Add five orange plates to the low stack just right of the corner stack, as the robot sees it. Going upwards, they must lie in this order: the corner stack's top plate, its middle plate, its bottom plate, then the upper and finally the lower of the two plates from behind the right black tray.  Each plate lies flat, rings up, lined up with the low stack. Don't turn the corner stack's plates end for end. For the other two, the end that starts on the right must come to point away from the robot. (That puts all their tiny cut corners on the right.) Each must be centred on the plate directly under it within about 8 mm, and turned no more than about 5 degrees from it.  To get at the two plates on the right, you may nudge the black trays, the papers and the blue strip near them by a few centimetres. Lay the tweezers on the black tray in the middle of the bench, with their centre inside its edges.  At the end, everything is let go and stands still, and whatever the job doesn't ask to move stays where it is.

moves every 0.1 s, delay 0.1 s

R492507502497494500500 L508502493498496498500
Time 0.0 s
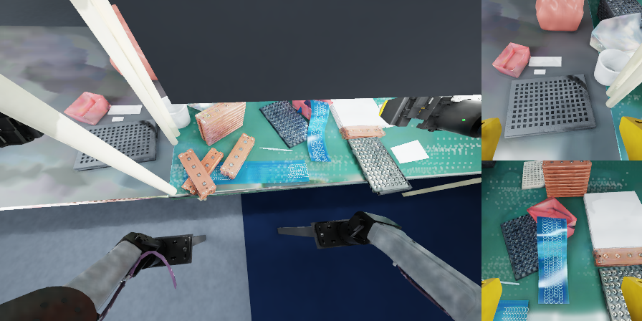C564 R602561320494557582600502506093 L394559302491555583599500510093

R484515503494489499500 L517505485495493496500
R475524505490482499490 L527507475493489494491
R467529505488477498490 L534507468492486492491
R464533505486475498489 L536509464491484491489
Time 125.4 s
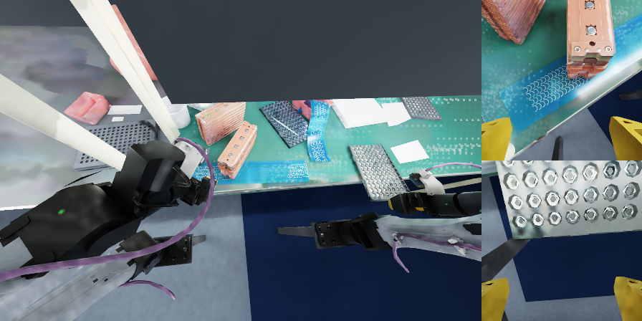C564 R647624269496599513600504498081 L475598286528578556589500454076

R518516505508493495500
R515516505508496497500
R511518506508497497500
R505518507507498498500
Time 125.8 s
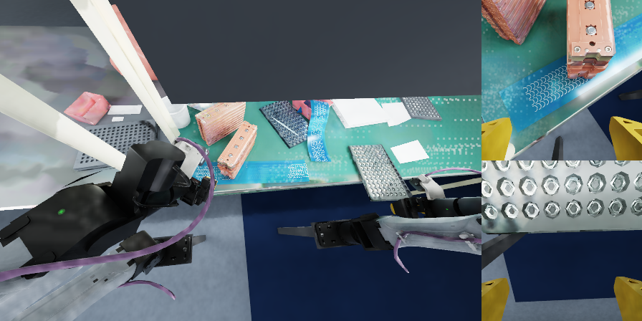C564 R651628268498599514600502503081 L475598286528578556589500454076

R502519508507498499500
R499519507507499500500
R499516507507499500500
R499515507507499500500
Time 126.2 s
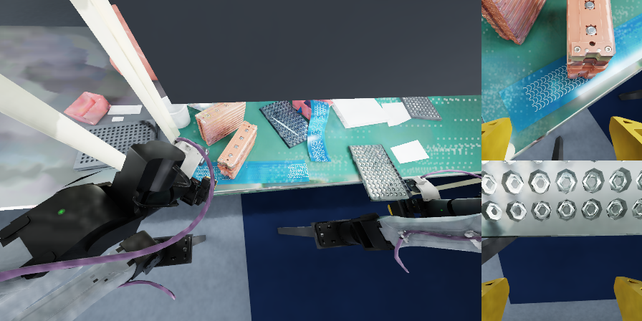C564 R653632268499599514600500505081 L475598286528578556589500454076

R499515507507499501500
R498516507507500501500
R496515507507500501500
R496512507507500501500
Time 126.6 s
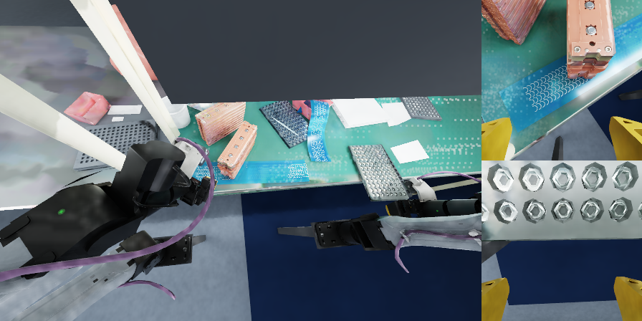C564 R654635268500599514600500505081 L475598286528578556589500454076

R496509507507500501500
R497507507507500501500
R496507507507500501500
R495507507506500502500
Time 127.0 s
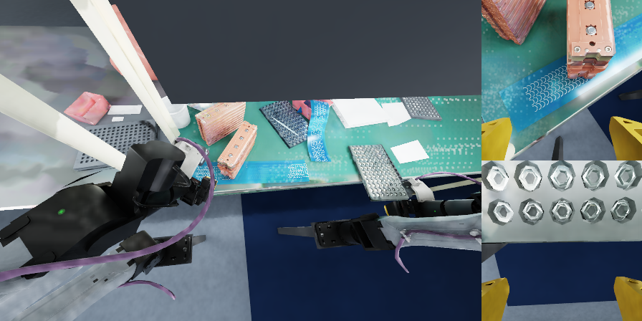C564 R654636268500599514600499505081 L475598286528578556589500454076

R495507507506500502500
R495506506506500502500
R498503504504500501500
R500500503
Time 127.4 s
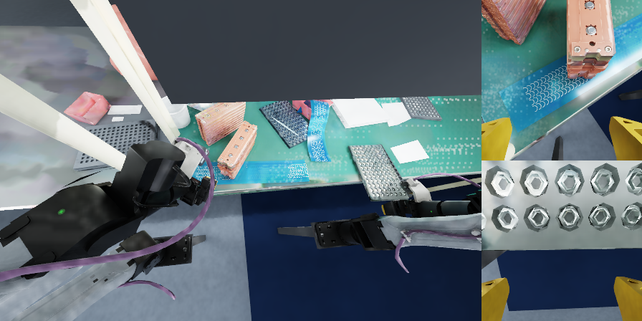C564 R653637269499598518600500505081 L475598286528578556589500454076

R500500502
hold
hold
hold
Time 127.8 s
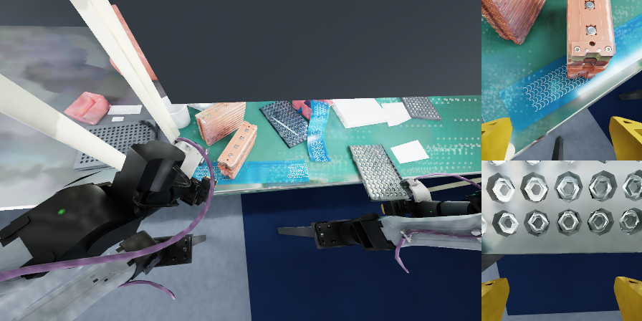C564 R653637270499598520600500505081 L475598286528578556589500454076

hold
R499500507
R499500513
R499500518
R501499520
R505498518500501499500
R509497517
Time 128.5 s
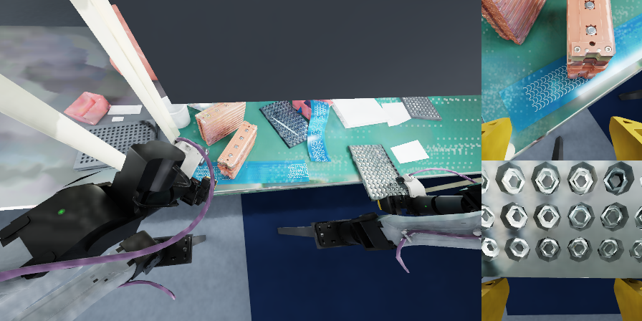C564 R651638274497598520600501507081 L475598286528578556589500454076

R513496518500500498500
R517495519501499497500
R518494520501499496500
R517494519501499497500
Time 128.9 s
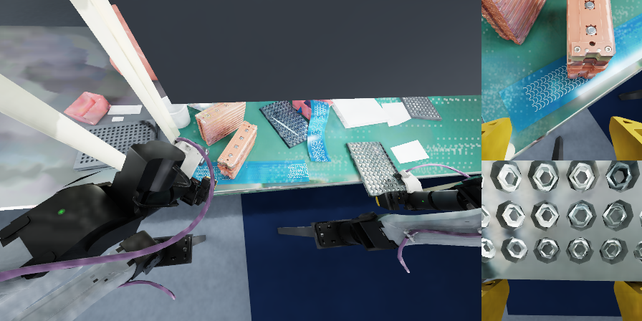C564 R652639278495598519600503509081 L475598286528578556589500454076

R516494519501499497500
R516494519501499497500
R513494515501500497500
R511494511501500497500
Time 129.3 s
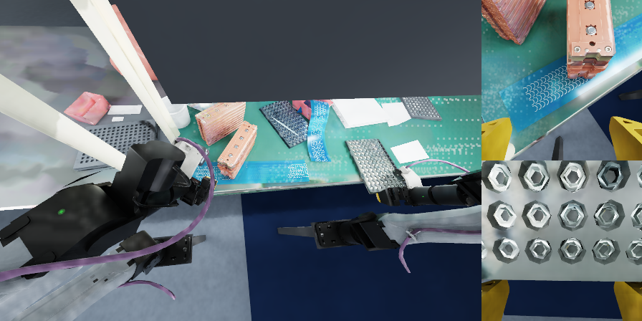C564 R654639282495598519599503511081 L475598286528578556589500454076

R510487501501501497500
R511481494501501497500
R511466491501501497500
R509452490
